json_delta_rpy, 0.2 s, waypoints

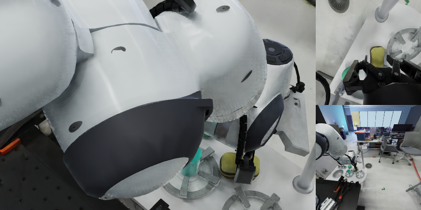R 642 -80 34, 0 0 -100, -78 -62 0, 72. Camera 160 -316 885, 44 44 -79, 71 -70 0

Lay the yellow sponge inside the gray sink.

{"arm": {"grip": 0.37}}
